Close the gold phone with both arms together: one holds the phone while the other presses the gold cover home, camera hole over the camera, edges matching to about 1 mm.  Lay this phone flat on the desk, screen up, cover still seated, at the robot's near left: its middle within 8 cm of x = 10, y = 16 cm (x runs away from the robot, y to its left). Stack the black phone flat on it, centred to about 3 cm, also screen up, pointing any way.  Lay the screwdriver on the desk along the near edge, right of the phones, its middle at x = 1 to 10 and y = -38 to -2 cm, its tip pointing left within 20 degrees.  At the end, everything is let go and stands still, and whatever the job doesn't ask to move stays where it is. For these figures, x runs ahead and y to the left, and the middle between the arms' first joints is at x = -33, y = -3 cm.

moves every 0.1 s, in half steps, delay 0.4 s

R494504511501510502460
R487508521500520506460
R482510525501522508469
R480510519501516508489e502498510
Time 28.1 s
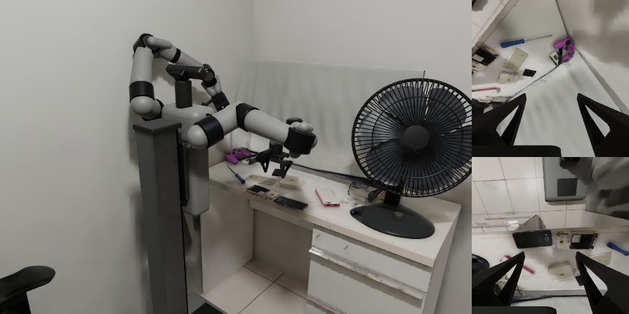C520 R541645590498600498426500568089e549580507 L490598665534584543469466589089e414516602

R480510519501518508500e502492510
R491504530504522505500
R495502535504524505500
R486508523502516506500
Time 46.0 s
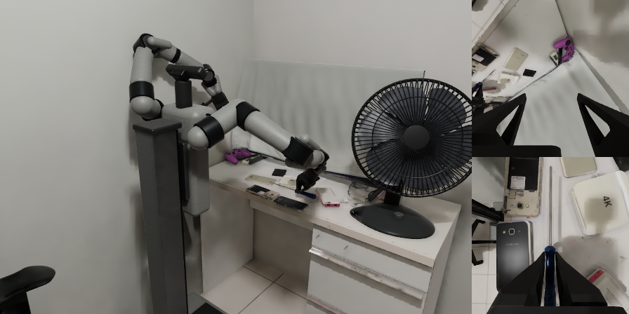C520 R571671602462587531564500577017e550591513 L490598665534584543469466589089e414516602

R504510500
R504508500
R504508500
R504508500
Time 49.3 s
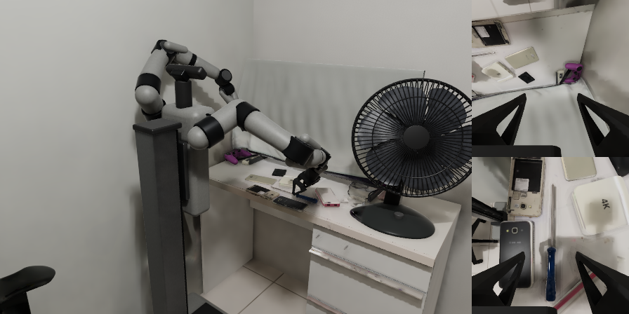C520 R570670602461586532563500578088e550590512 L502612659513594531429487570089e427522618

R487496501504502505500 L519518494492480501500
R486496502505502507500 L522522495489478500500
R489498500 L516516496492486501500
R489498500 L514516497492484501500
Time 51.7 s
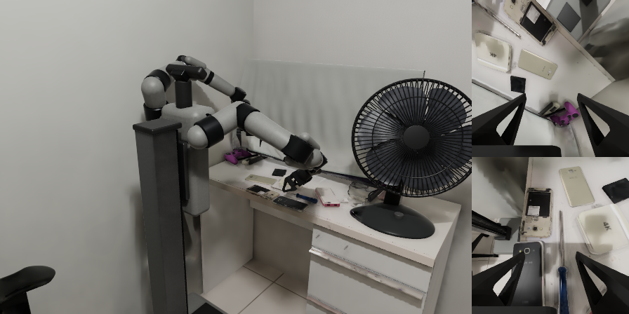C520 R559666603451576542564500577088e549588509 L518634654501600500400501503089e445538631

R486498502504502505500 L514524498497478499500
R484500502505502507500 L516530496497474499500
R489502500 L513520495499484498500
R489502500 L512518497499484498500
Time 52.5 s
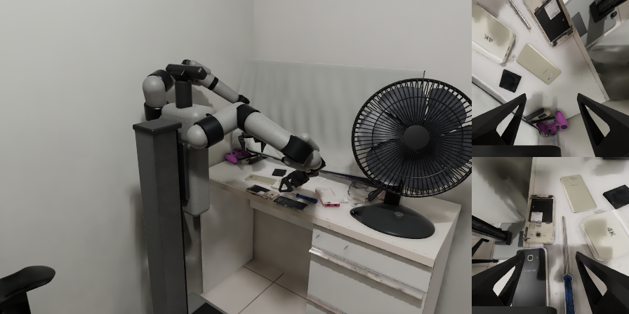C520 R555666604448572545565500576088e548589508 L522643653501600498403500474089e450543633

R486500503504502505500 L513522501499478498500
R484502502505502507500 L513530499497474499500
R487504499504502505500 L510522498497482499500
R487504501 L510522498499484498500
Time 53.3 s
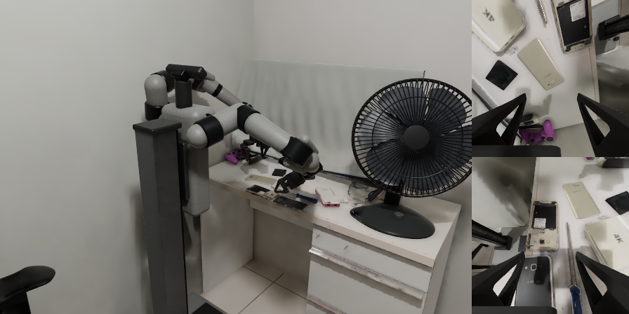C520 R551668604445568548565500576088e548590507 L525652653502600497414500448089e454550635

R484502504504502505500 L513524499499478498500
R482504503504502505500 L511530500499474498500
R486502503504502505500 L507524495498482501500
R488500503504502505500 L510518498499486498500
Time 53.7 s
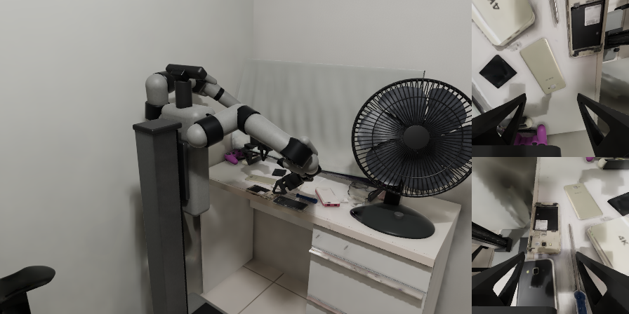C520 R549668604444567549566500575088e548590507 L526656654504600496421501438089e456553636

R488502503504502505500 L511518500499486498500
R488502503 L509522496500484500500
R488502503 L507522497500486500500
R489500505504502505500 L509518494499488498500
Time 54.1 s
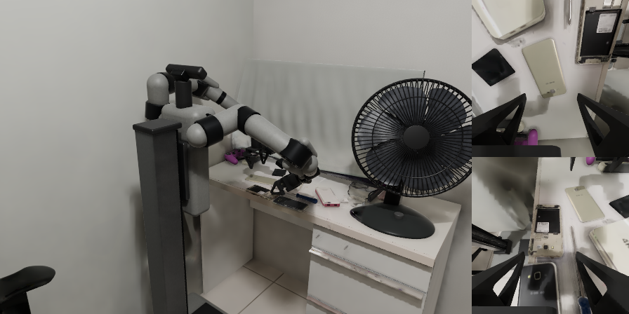C520 R547669605443565550566500575088e547591507 L528661654505600496430500428089e458557636

R489500505 L508516499499488498500
R491500504 L504512500500492500500
R493500505 L506510498500492500500
R493500505 L506510498500492500500
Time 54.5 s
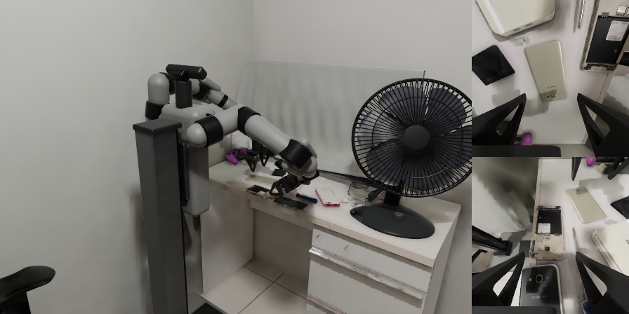C520 R545670605442563551566500575088e547592507 L529664653506600496437501422089e460561636

R491500506 L506512500500492500500
R491502504502502504500 L506510500500492500500
R491500504 L506510498500492500500
R493502503 L506510498499492498500
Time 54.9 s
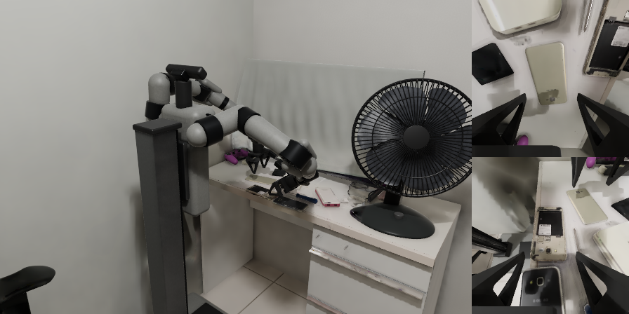C520 R544670605442562552566500575088e547592507 L530666653506600496442500419089e461563636

R493500503503502503500 L506510498500492500500
R493500503 L504510498500492500500
R491500504 L506510498500492500500
R493500503502502504500 L506512498500492500500
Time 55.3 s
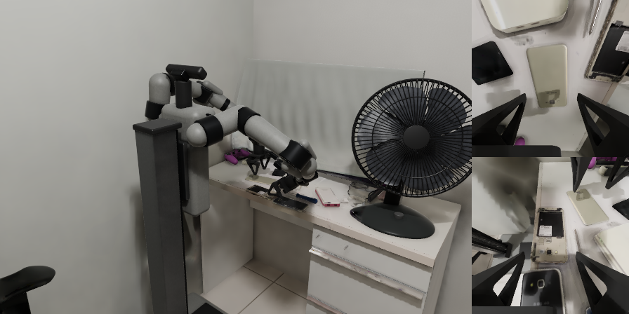C520 R544670605441562552566500575088e547593507 L530668653506600496445500416089e462565636

R491500506 L506510500502492499500
R491500504504502505500 L505510496499492498500
R493500503 L503508497
R494498502 L501504502
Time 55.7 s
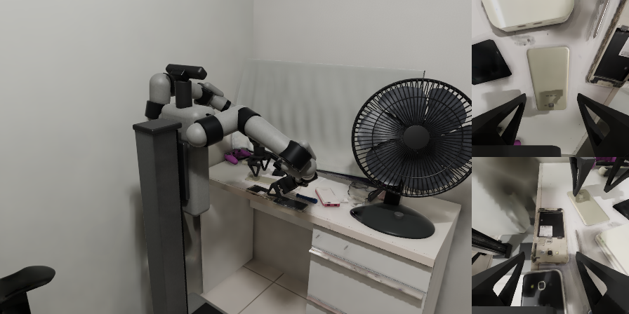C520 R543671605441561553567500575088e547593507 L531670653506600497449500414089e463567636

R497498503
R500498504
hold
R497498503
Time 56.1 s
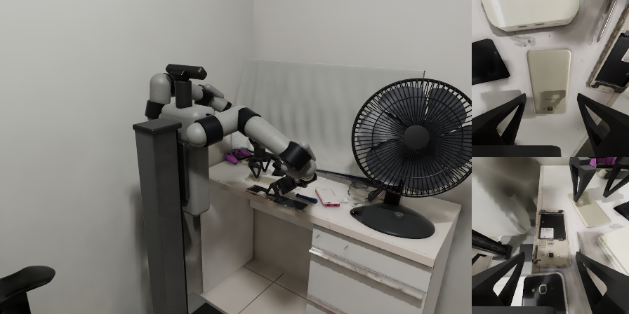C520 R542671605440560553567500575088e547593506 L532672652507600496452500412089e464569636

hold
hold
hold
hold
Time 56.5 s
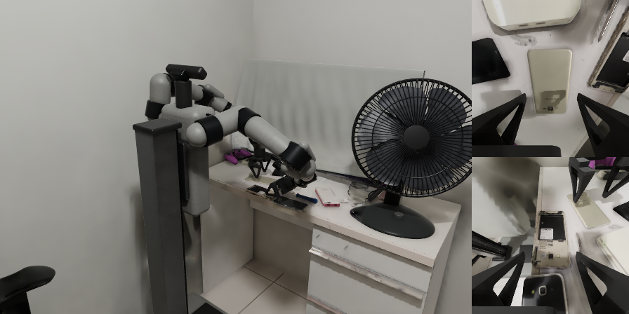C520 R541671606440559554567500574088e547594507 L532672652507600497453500412089e464569636

hold
R500504500493500494500 L504506498
R500506500489500489500 L506512498
R504508498488500487500 L507516497
R510504498494500490500 L506510498
R507508495492500490500 L504508498
R504512494489500489500 L503508501
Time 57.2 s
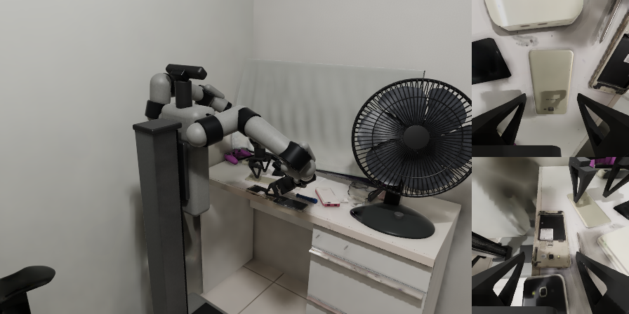C520 R541671606441560553568501574088e547593507 L532672652507600497453500412089e464569635

R507508495491500489500 L503512501
R509506496491500489500 L503510501
R507508495492500490500 L504508500
R507510495495500493500 L504506500
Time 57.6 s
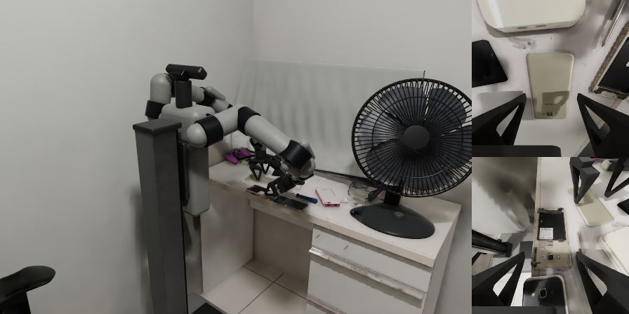C520 R541672606444566551568501574088e547592507 L533674651507600496454499411089e466571635

R507512495 L504506498
R506514493 L504506498
R503514497 L504506500
R505516496 L503506501
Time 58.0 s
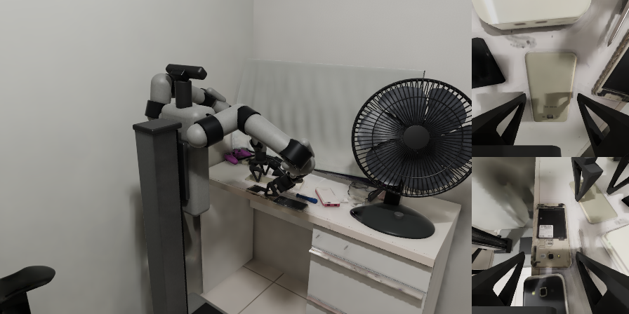C520 R541673606447570548568501573088e547592507 L533676652506600496454499411089e466573635

R503518497 L503506501
R503518497 L504508500
R503514497 L504506500
R504510494 L502504499
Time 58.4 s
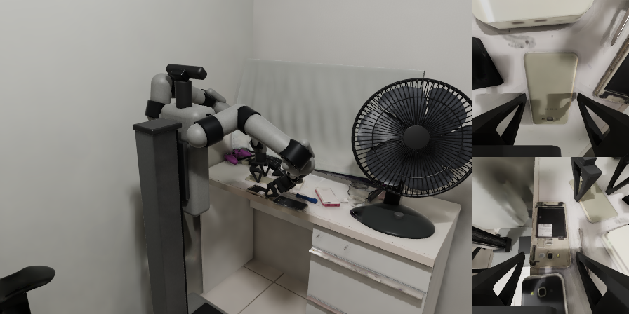C520 R541674606448571548568500574088e547592508 L533677652506600496454499411089e467574634

R504506494 L502504499
R505506496 L502504499
R505506496 L502504499
R505506496 L502504499
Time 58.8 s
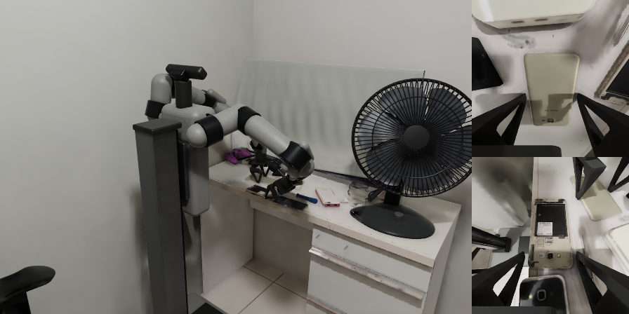C520 R541676606448571548568500573088e547594508 L533678652506600496455499411089e467574634

R501504497 L501504497
L502504499
L502504499
L502504499
R499500498500500500495 L502504499502502499495
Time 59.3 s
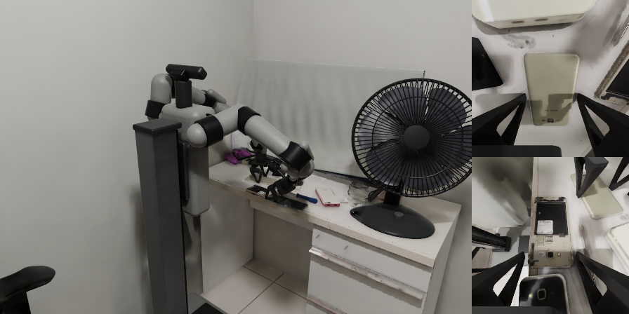C520 R541677606449572547568500573088e547594508 L533678652506600496455499411089e467574634

R500500500500500500495 L502504499502502499495
R500500500500500500494 L501504497500504500494
R502500499500500500494 L500504496500502500494
R502500499500500500495 L501504497500502500495
R500500500500500500494 L498504496500502500494
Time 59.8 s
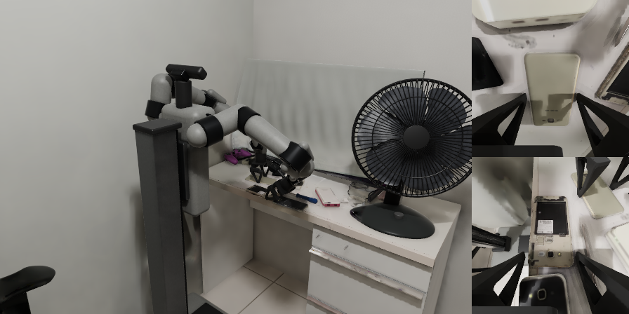C520 R541677606449572547568500573086e547594508 L533678652506600497454500411086e467574634

R500498500500500500494 L499504498500502500494
R500498500500500500495 L501502497500502500494
R500500500500500500495 L501502497500500500494
R500500500500500500507 L501502497500500500495
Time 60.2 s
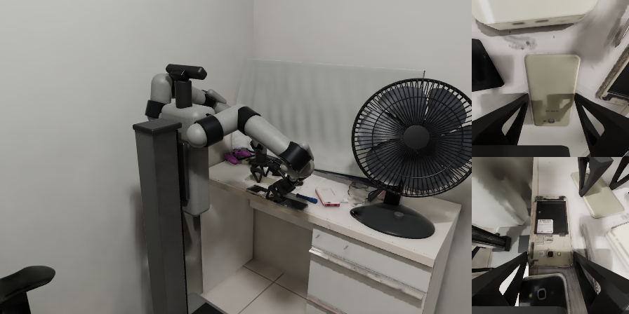C520 R542677606449572547568500573078e547594508 L533678652506600497454500411079e467574634

L499502498500502500507
L497504499
hold
hold
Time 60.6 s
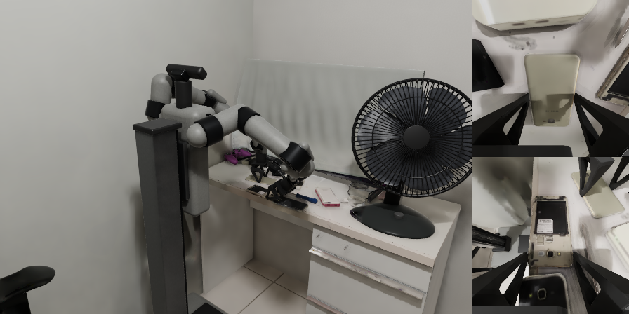C520 R542677606449572547568500573078e547594508 L533678652507600497454500411078e467574634

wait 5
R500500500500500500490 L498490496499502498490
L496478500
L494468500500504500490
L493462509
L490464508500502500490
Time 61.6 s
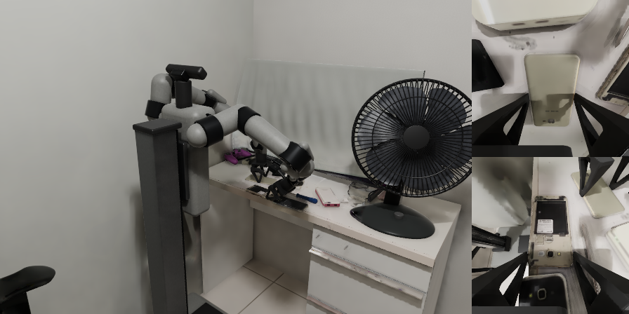C520 R542677606449572547568500573078e547594508 L534678652507600497454501411078e467574634

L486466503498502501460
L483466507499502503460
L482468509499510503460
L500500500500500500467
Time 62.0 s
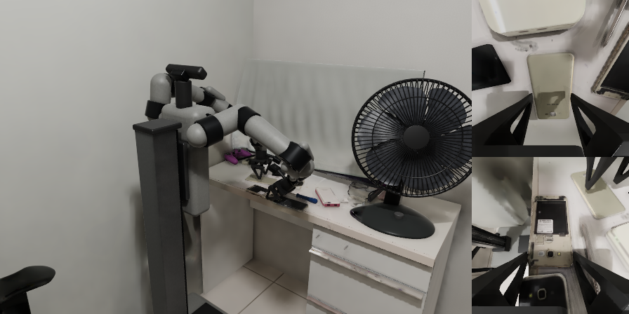C520 R542677606449572547568500573078e547594508 L534673652508600498451502413066e465570635

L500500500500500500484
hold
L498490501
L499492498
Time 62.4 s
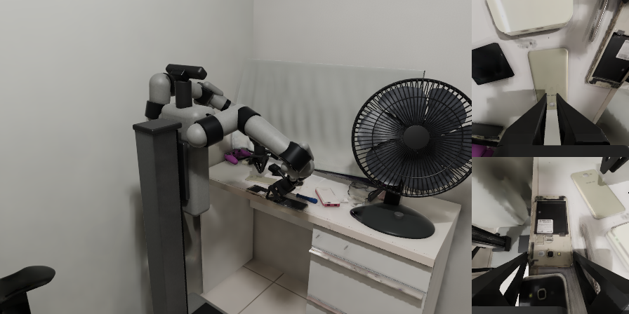C520 R542677606449572547568500573077e547594508 L532668652507600497449501414009e463566636

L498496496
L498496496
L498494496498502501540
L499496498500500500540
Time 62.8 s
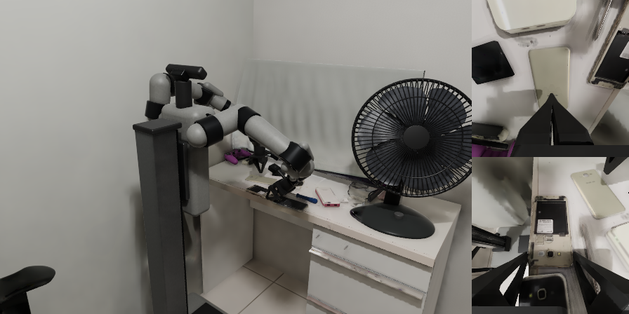C520 R542677606449572547568500573077e547594508 L532669653507600497449501414000e463567636

L499498503500500500540
L497500503500500500540
L499500503500500500540
L500500500500500500535
L500500500500500500519
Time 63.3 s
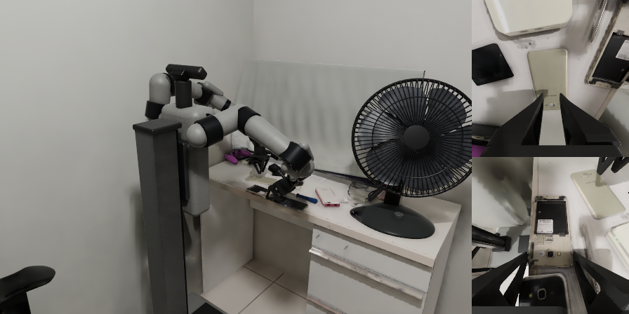C520 R542677606449572547568500573077e547594508 L532669652507600496449501414035e463566636

L500500500500500500507
hold
hold
hold
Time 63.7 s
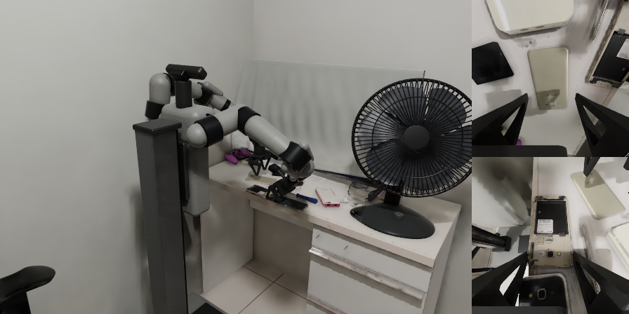C520 R542677606449572547568500573077e547594508 L532669652507600496449501414086e463566636

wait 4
L507514497500494500500
L514526497500488500500
L514534497501486502500
L509526494501492502500
L503520497
L502516504
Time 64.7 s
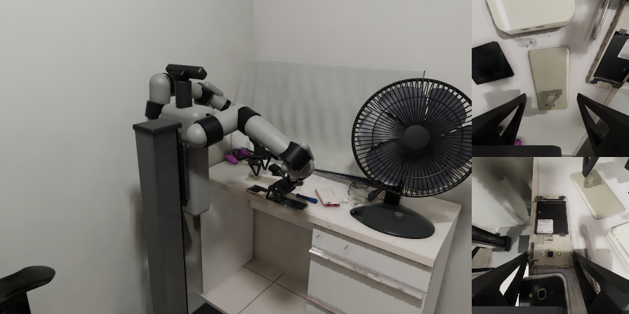C520 R542677606449572547568500573077e547594508 L532670653507600497450501413089e463567636

L500518504
L501518502
L501518502
L502518504
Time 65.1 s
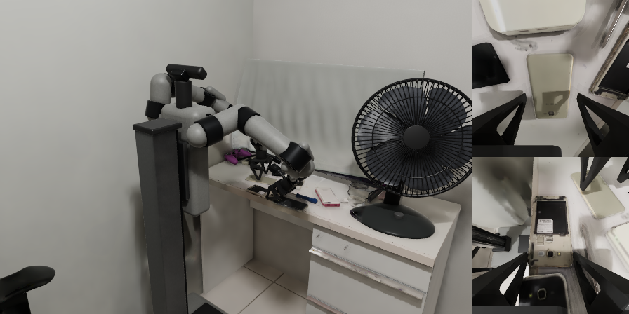C520 R542677606449572547568500573077e547594508 L533674652507600497454500411089e466571635

L502514504
L503508503
L503504503
L503504503
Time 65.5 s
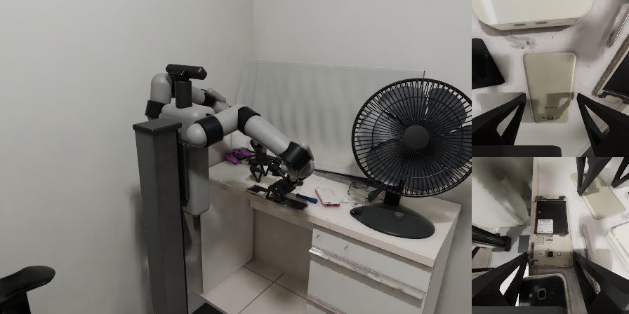C520 R542677606449572547568500573077e547594508 L533677652506600497455500411089e466574634

L502504504
L502502504
hold
hold
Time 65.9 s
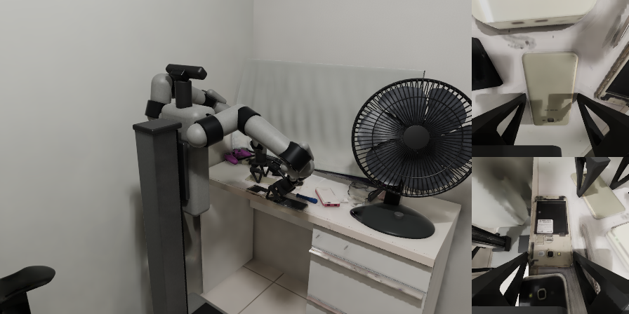C520 R542677606449572547568500573077e547594508 L533678652506600497455500411089e467574634

hold
L501502502500500500495
L501502502500500500495
L500502500500500500494
L500502500500500500494
L499502498500500500494
L499502498500500500494
L498502501500500500494
L497500499500500500494
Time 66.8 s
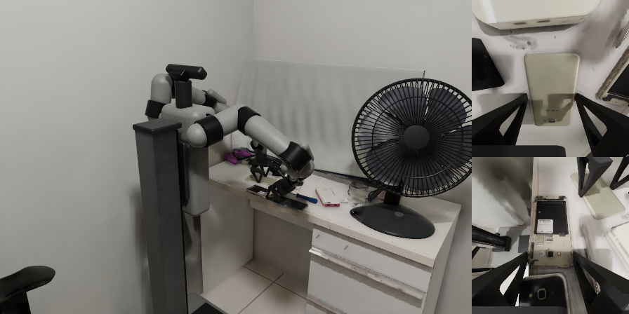C520 R542677606449572547568500573077e547594508 L534678652507600497455500411083e467575634

L499500498500500500495
L499500498500500500495
L499500498500500500507
hold
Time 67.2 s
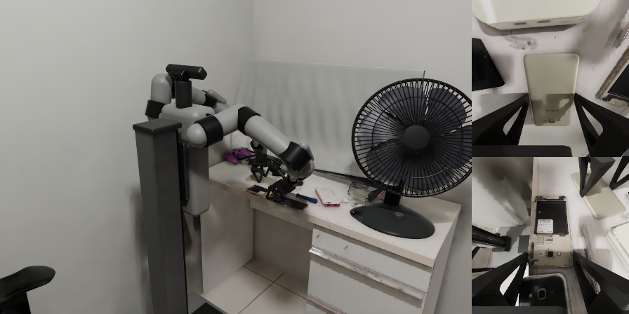C520 R542677606449572547568500573077e547594508 L534678652507600497455500411078e467575634

hold
hold
L499500498500500500490
hold
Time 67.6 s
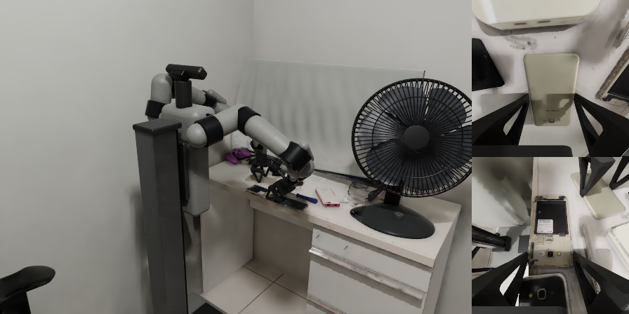C520 R542677606449572547568500573077e547594508 L534678652507600497455500411078e467575634

hold
hold
hold
hold
hold
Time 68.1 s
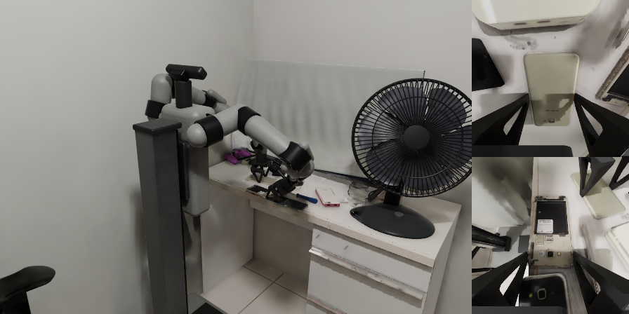C520 R542677606449572547568500573077e547594508 L534678652507600497455500411077e467574634

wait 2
L499490498
L499480498
L496472500500502500490
L491464506500504500490
L489464509
L488464507499504503490
L484468502497506503490
L485468500499506503490
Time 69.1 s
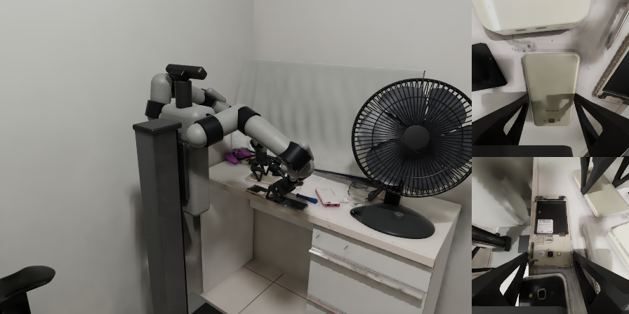C520 R542677606449572547568500573077e547594508 L534675652508600498453501412077e466572635

L490474502
L484476504498512501490
L478478505497520503490
L475476512500524504490
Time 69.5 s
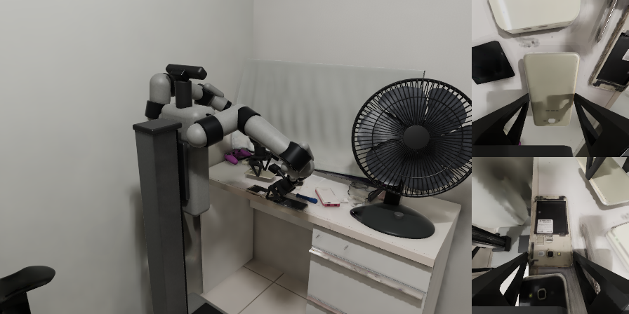C520 R542677606449572547568500573077e547594508 L532669653507600499450502413077e463567636

L484478513501518502490
R499480503 L477474512501526502490
R497460503 L465470514502536504490
R497464508500498500490 L463468521502532506490
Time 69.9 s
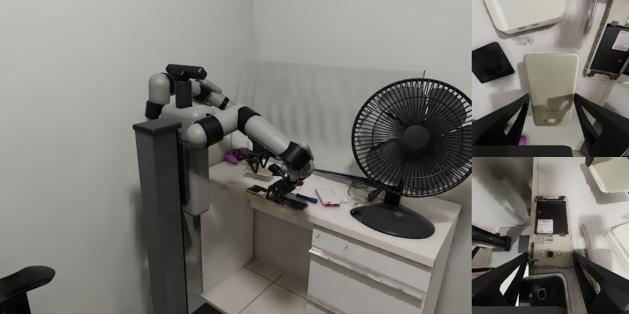C520 R542677606449572547568500573077e547594508 L530666654507600497442501418077e460563637

R496478512500494500490 L472470522502526504490
R492490512500492500490 L476474514502524504490
R489492511501494502490 L479482506502518504490
R490494517500492500490 L481484508502514504490
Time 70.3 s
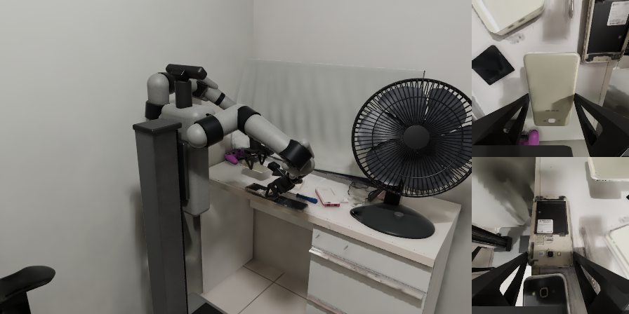C520 R541673606448572547567500574077e547592508 L525661656506600497427502431077e456557637

R486496523500488500490 L483486505499514503490
R481496532502486499490 L481486506499514503490
R482496531502486499490 L480486510500514504490
R483496528500486500490 L480486508502514504490
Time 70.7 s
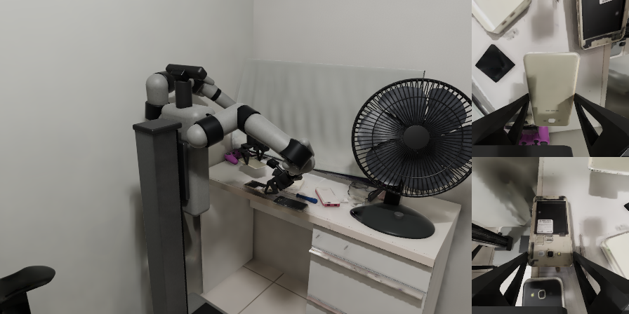C520 R539671607446572545564500577077e547592509 L522658659505600498418503443077e453553637

R483494526500486500490 L481486508502514504490
R481494527500486500490 L481486508502514504490
R481496527501486502490 L483488505502514504490
R479498528501486502490 L483488505502514504490
